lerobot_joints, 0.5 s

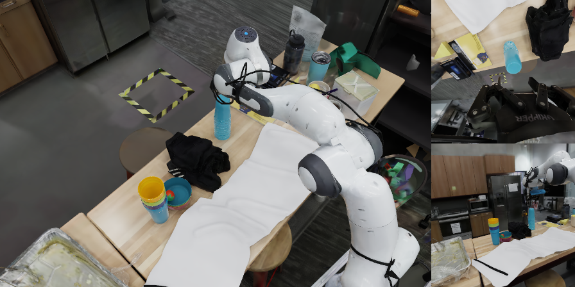R joints -1 31 -12 -74 7 123 -4, 782 -136 290, 31 -6 -95, 16 99 -1, 77. Camera 79 520 1262, 44 -38 -81, -66 -75 0
{"j1.pos": -1.3, "j2.pos": 30.7, "j3.pos": -11.7, "j4.pos": -73.7, "j5.pos": 7.0, "j6.pos": 123.2, "j7.pos": -4.4, "grip.pos": 87}

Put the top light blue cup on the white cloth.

{"j1.pos": -1.4, "j2.pos": 31.5, "j3.pos": -11.7, "j4.pos": -73.0, "j5.pos": 7.6, "j6.pos": 122.8, "j7.pos": -4.2, "grip.pos": 87}
